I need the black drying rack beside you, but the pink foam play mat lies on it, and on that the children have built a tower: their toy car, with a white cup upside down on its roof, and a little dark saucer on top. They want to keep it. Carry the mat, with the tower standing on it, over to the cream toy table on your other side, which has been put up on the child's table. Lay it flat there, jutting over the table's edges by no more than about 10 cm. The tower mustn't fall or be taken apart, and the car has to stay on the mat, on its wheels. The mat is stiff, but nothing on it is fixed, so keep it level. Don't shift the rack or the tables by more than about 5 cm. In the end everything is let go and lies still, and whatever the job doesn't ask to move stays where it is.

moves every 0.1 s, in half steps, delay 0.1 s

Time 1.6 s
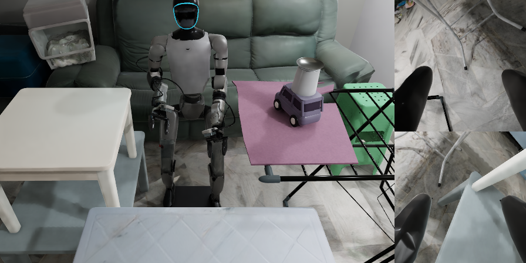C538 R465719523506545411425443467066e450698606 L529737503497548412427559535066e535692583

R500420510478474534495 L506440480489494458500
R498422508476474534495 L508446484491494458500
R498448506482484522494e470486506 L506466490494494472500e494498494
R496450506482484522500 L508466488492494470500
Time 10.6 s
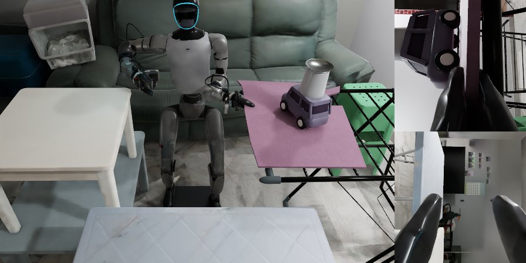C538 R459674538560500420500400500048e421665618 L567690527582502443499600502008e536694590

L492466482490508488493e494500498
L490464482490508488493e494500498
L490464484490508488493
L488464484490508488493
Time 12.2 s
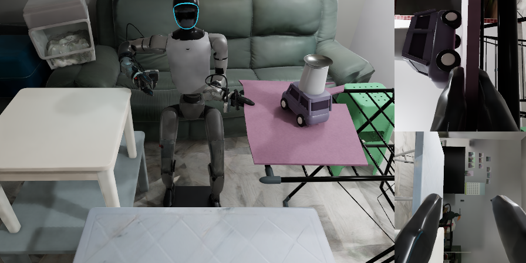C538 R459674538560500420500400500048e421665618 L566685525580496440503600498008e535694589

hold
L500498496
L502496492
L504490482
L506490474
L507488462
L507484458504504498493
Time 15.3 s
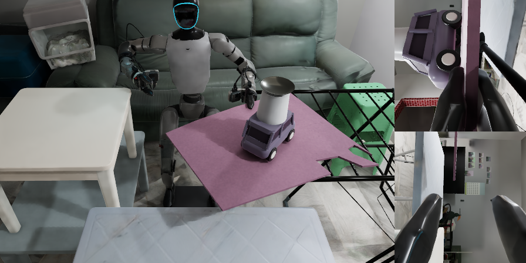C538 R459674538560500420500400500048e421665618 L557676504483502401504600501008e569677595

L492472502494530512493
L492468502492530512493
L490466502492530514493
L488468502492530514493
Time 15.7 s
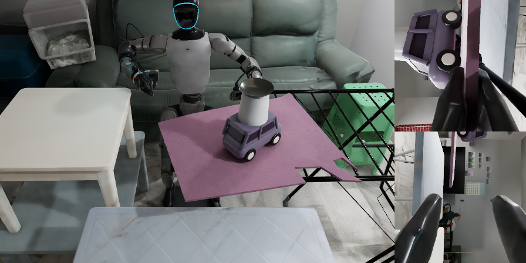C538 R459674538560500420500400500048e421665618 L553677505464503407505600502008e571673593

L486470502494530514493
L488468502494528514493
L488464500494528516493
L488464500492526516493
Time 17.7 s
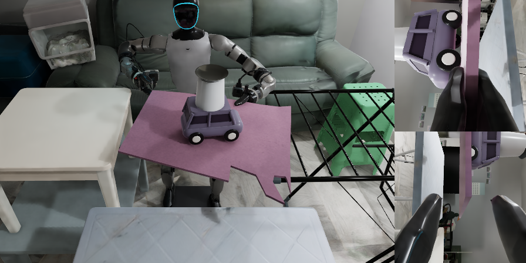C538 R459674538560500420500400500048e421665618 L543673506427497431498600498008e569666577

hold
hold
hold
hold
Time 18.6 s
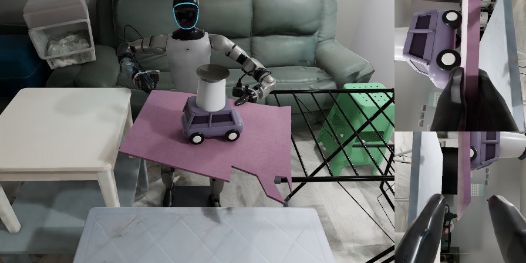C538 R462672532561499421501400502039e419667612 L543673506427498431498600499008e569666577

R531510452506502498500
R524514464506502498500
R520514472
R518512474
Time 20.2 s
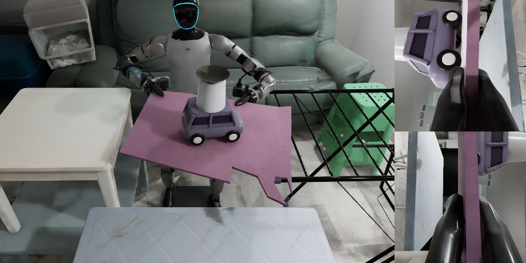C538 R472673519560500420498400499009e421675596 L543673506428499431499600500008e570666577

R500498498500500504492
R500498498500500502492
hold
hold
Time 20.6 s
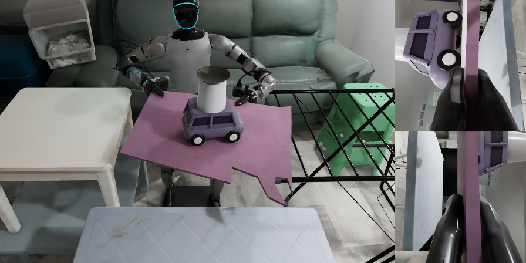C538 R472673519560500420499400499009e421675596 L543673506428499431499600500008e570666577

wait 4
L498500500
R500498500496500498492
R500494500494500498492 L498504500502500498493
R500492500492500496492 L498508500504500496493
R500490502494500494492 L498510500506500496493
R502490502494500494492 L500512502506502494493
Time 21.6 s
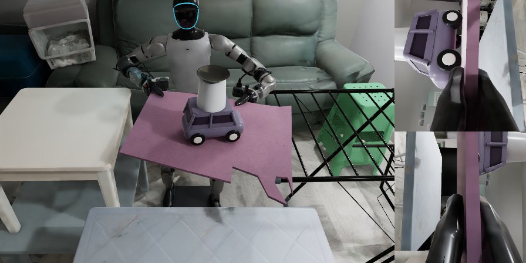C538 R472673519560499420499400501009e421675596 L543673506428499431499600499008e570666577

R502490502494500494492 L500514502506502494535
R502488502494500496492 L500514502506500496535
R502488502494500498492 L502528504510500492525
R502480500490498496492 L502536504512500490505
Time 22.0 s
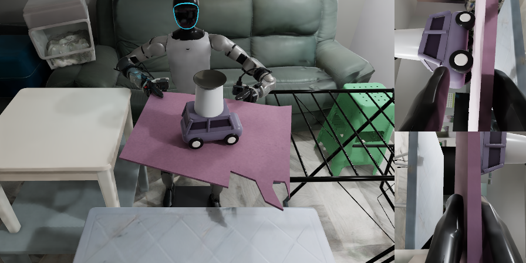C538 R472675519559501420499400498010e421676596 L543670506427494432496600496042e569665576

R504476500488498496492 L504538504512500488500
R502478500490498496492 L504536502512498488500
R502480500492500496491 L504532502510498490500
R502484500494500496491 L504520500506498494500
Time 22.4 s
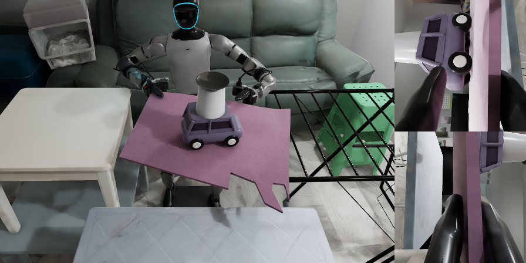C538 R472674519560499420499400500011e421675596 L542673506426499432499600500042e569665576

R502486500496500496490 L504510500
R502488500 L504508500
R502492500 L502504500
R500494500
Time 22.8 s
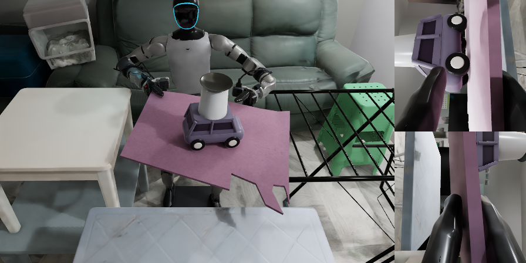C538 R472673519560498420498400501013e421675596 L543674506427500432500600500042e570665576

hold
hold
hold
hold
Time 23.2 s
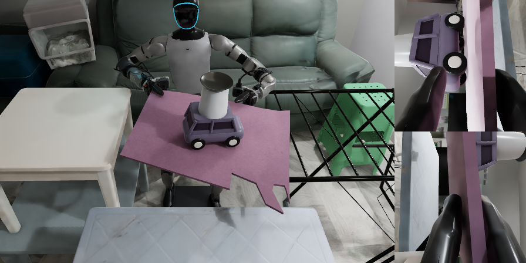C538 R472672519560496420497400502013e421676596 L543674506427501432501600501042e570665577

hold
hold
hold
hold
hold
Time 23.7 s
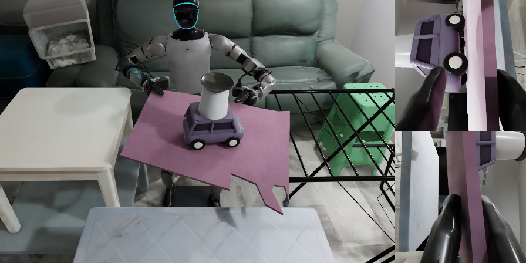C538 R472672519560496420497400503014e421676596 L543674506427501432500600501042e570665577

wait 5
L500500500500500500493
L500498498500500502493
L500498498500500502487
R500502500 L500496498498500504490
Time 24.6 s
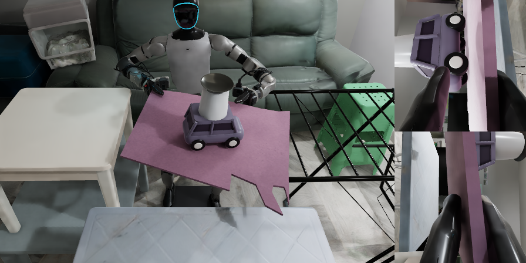C538 R472672519560496420497400502014e421676596 L543674506427501432501600501034e570665577

R500504500 L498492498496500504485
R500506500 L498490496496500504490
R500506500 L496490496496500504487
R500508500 L496488496494500504491
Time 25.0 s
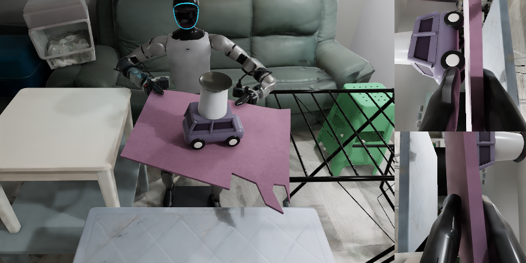C538 R472671519560495420496400503014e421676596 L543674506428501431500600501015e570666576

R500508500 L496488498494500504486
R500508500 L496488498496502504489
R500508500 L496486498494502506491
R500508500 L496486498496502504492
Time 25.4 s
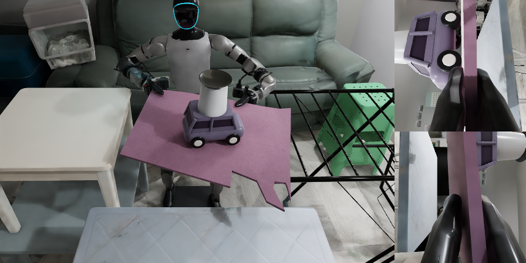C538 R472671519560495420496400504013e421676596 L543674506427500431500600501008e569666576

R500506500 L498488500496500504492
R500504500 L498488500
L498488500
L498492500
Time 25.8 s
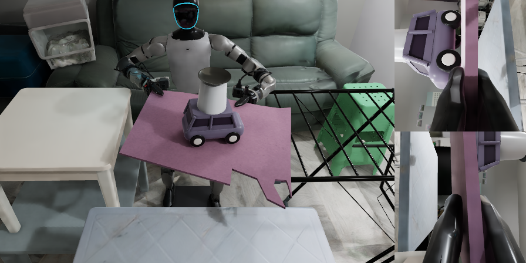C538 R472672519559495420497400503011e422676596 L543674506428499431499600500008e569666576

L498494500
L498494500
L498494500
L498496500
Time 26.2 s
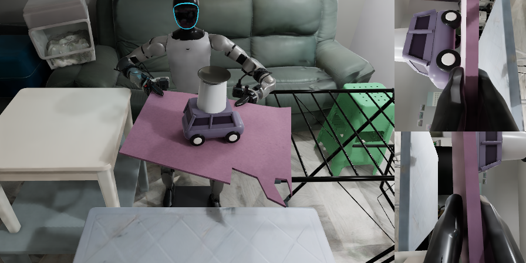C538 R472672519559496420497400503011e422676596 L543673506428499431499600500008e569666576

hold
hold
hold
R496502504 L496500502
R492502506 L492500502500504500493
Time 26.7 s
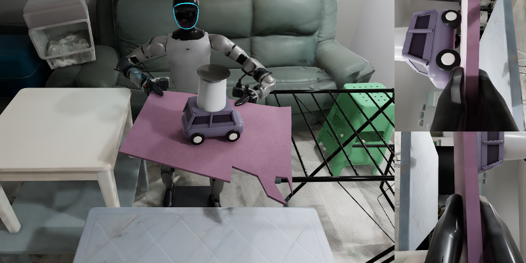C538 R472672519559496419497400502010e421675597 L543673506428498431498600499008e569666576

R484500514500504500491 L480498502500506500493
R476496518500506500492 L472500502500508500493
R464496526500510500492 L458500503500510500493
R456494529498512500492 L450498503500512502493
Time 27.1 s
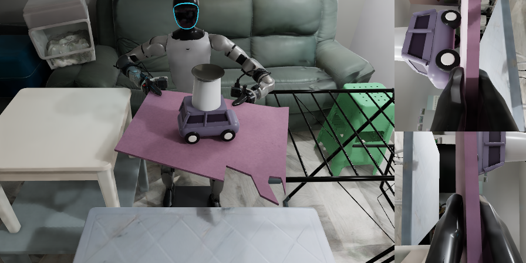C538 R468673522557497418498400502009e420673601 L539673506425499434499600500008e569667576

R450492535498514498492 L442498505500512502493
R446490537498516500492 L438496505498514502493
R441486539496516500492 L432492507498514502493
R439486541496516500492 L428492507498516502493
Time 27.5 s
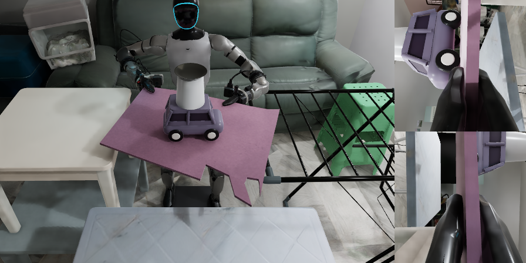C538 R459674529549498413498400502009e420668612 L528674507419499441499600500008e567669575

R437488543496518500492 L426492507498516502493
R437490545496518500492 L426496509500516502493
R439490545496518500492 L424494511500516502493
R439490547496516502492 L424494513500516502493
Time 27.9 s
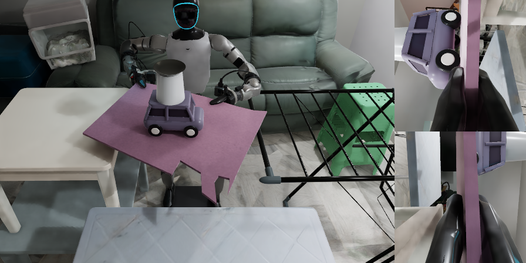C538 R449673538541497409497400502009e424664624 L516673509414499449499600500008e564671573

R437492549498516502492 L420496513500516502493
R437494551498516502492 L420500515500516502493
R437496551498518500492 L420500517500516502493
R437498553498518500492 L420500519500516502493
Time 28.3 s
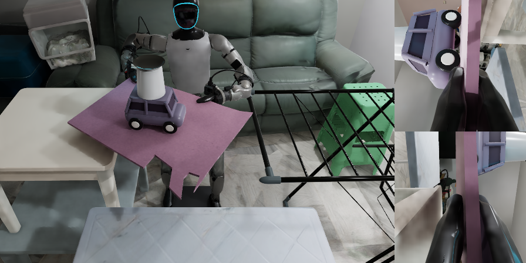C538 R439672547532496405499400504009e429660633 L502673511409498458498600500008e559674570

R437498555498518500492 L418502521500518500493
R437498555500518500492 L416502523500518500493
R437498557500518498492 L414502525500518500493
R437500559500518498492e530488524 L414502527500518500493
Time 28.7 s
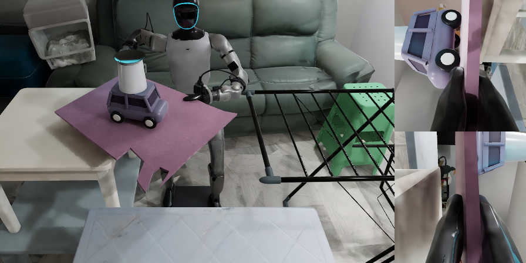C538 R431672555523496403500400504009e434657638 L491673514406498466498600500008e554675567

R437502559500518498492e528494520 L416506529500516500493
R439506561500518498492 L418510529500516498493
R443514557502518498492 L424518527500516498493
R447520555502518498492 L428524527500514498493
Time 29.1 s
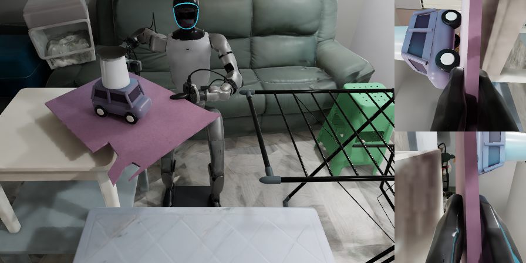C538 R421673565513495401500400505009e438657641 L476673518403498476498600500008e547677564

R455528547502514498492 L440534523500512500493
R459534543502514498492 L448538521500510500493
R468538534502510498492 L460542515500508498493
R476540528502508498492 L472546514500506498493
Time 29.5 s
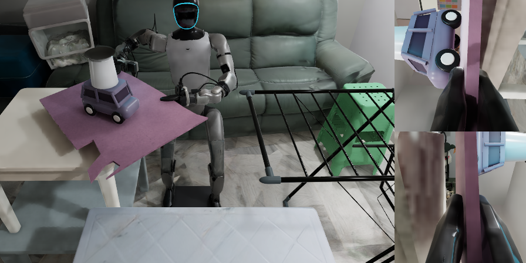C538 R415678571508495400500400505009e439660642 L467679521402498481498600500008e541677563

R484540518502506498492 L482544510
R490536514502506498492 L490540508
R492526512502506498492 L492528506
R492520510 L492524506
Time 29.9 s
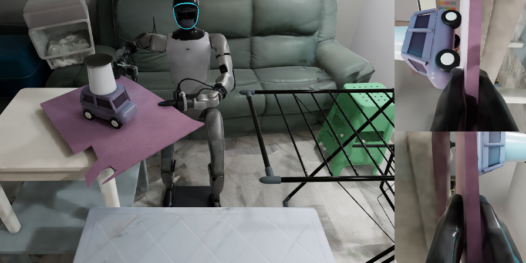C538 R414684572507495400501400505009e439663641 L466685522402498482498600500008e539678563

R490518510 L492520506
R490518510 L492520506
R490518510502506498492 L490520506500502496493
R490516510502504498492 L490520506
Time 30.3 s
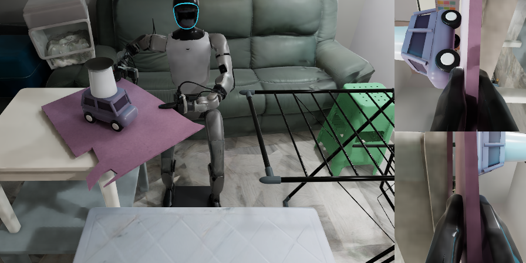C538 R414687572507496400500400505009e439665640 L466688522402498482498600500008e538678562

R492512510 L490516506
R492510510 L490514506
R492508508 L492512506498502496493
R492506508 L492510506
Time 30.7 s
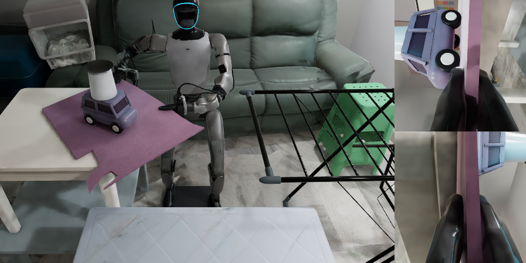C538 R414689572507496400500400504009e439666639 L466690522402499482499600501008e538678562

R492504510 L492508506
R492502510 L492506506
R492500508 L492506506
R492500508 L492506506
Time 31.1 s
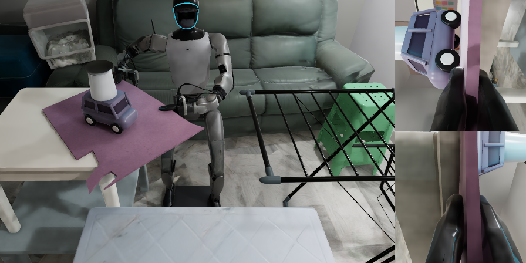C538 R414690572507495400500400505009e439667639 L466690522402499482499600500008e538678562

R492500508 L492506506
R492500508 L492506506
R494500506 L494506506
R496500504 L496504504
L500504502
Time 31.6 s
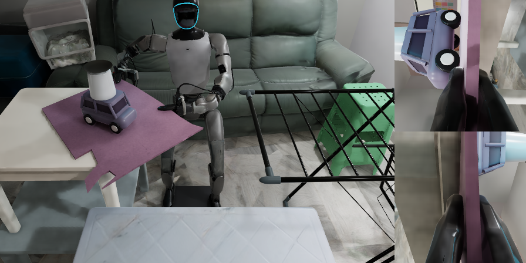C538 R414690573506496400500400504009e439666639 L465690523402500483500600500008e537678562

L500504502
L500504502
L500504500
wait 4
L502502500502500500517
R500498500 L502502500502500500517
R500496500498500500492 L500504500502500498531
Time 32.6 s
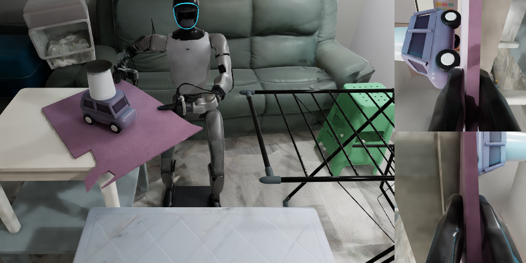C538 R413690574506496400499400504009e439666639 L465690523401499483499600500022e537678562

R500494498496500500492 L502504498500500498520
R500494498 L510504500500500498511
R500492498494502500492 L516502502
R498492498494502500492 L530500508
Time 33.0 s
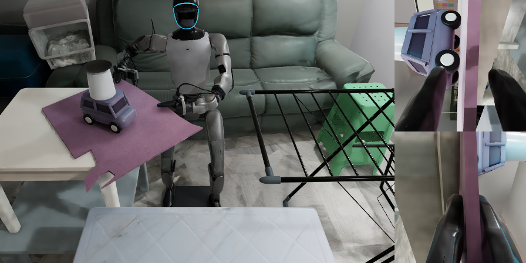C538 R413690574506496400499400504009e439666640 L465690523401499484499600500041e538678563

R498492498494504500492 L546500507
R496492496494506500492 L556498509
R494492494496510500492 L556496511
R488492494496514500492 L552496511
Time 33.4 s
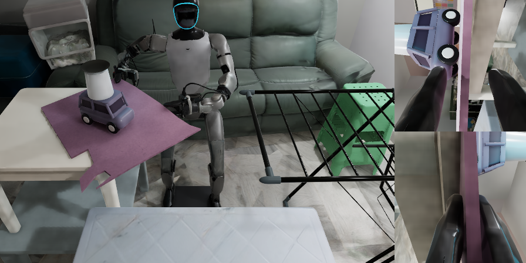C538 R413690574502496400499400504009e440667640 L474691525401500483500600500041e544679565

R486492494496518502492 L548496511
R484492496496520502492 L536496506
R482492494496524502492 L528498504
R480492494496524502492 L516498502
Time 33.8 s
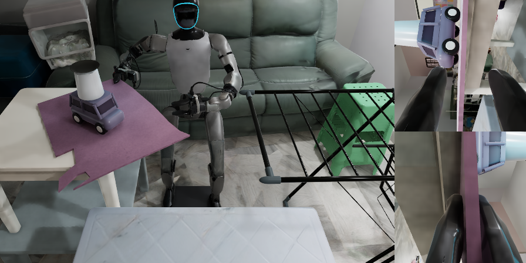C538 R410690573490496401499400504009e444668641 L480690526401499484499600500041e549679567

R480492494496524502492 L510500500
R480492494496524502492 L506500500
R484492494496522502492 L506502498
R484492494496522502492 L506500498
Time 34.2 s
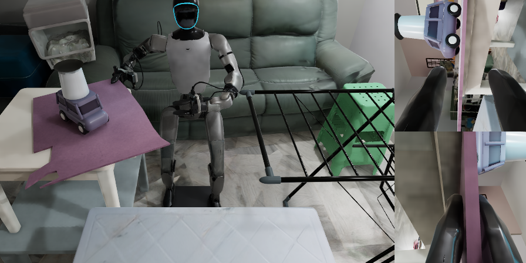C538 R407690573475495403500400505009e448670642 L481690526401499484499600500041e549678567

R484492496496522502492 L506502498
R484492496498524502492 L504502498
R484492496498524502492
R486492496498522502492
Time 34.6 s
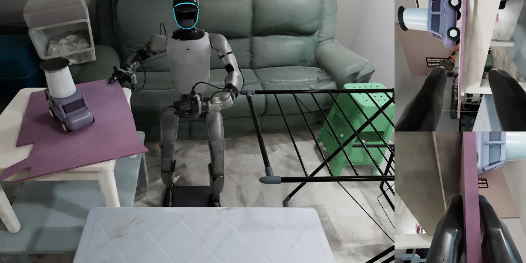C538 R404690573463495407500400505009e452672642 L481690526401499484499600500041e550678567

R488492496498520504492
R492496496500516502492
R494498494504512502492
R498498492506506502492
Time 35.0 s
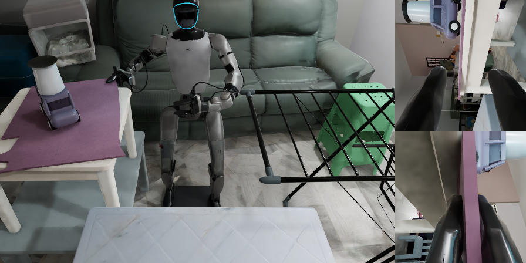C538 R401690574450496413500400505009e456675642 L481690526401499484499600500041e550678567

R500500492506504500492
R502502494
R502502496
hold
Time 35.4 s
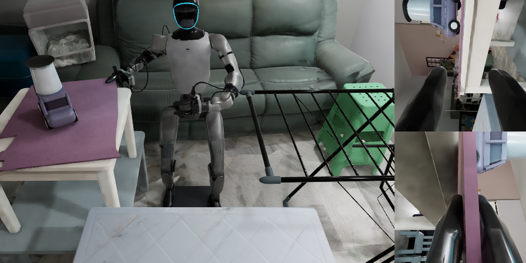C538 R401689573449497414500400504009e456675642 L482690526401499484499600500041e550678567

hold
hold
hold
hold
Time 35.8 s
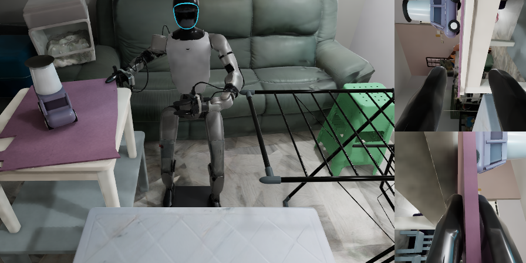C538 R401689573448497414500400504009e456675642 L482690526401499484499600500041e550678567

hold
hold
R502502500502498500530
R502502500502498500530
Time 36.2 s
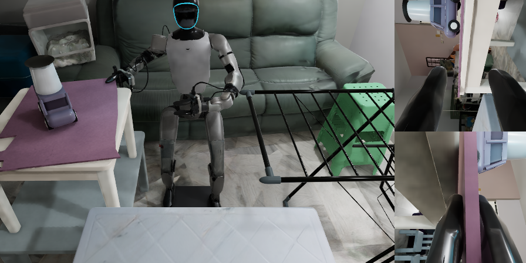C538 R401689573448497415501400503015e456675642 L482690526401499484499600500041e550678567

R502502498500498500524
R500504500502500500506
hold
hold
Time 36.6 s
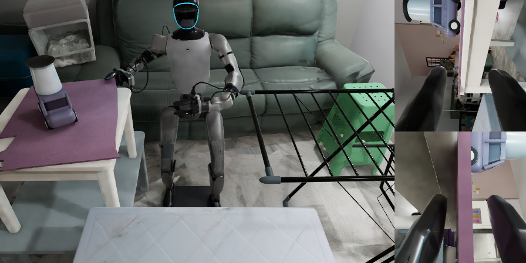C538 R401689573448497415501400503038e457675642 L482690526401499484499600500041e550678567

hold
R504502512
R508502526502498498500
R515500548
R517500556500496498500
R511498544
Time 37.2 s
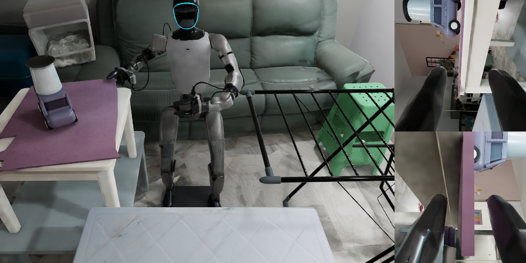C538 R403690580449499414501400500038e459671644 L482690526401499484499600500041e550678567

R510496536
R508496536498498498500
R509498538
R508498530
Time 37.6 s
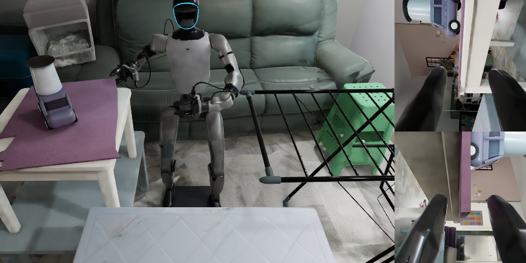C538 R405690586451499413500400501038e461668646 L482690526401499484499600500041e550678567

R506498526
R504500522
R504500522502500500500
R504500522
